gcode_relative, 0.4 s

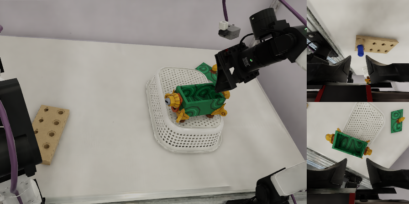R 279 -196 246, 49 29 -82, 51 -86 0, 67. L 205 354 110, -2 -1 -100, 100 -8 -2, 52. Camera -249 190 731, 66 -24 -71, -15 -97 19

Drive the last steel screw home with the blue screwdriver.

T1 G91 G1 X0.0 Y0.0 Z0.0 A0.0 B0.0 C0.0 S66.6
T2 G91 G1 X-4.3 Y-1.7 Z-17.0 A-0.3 B1.2 C0.1 S52.0
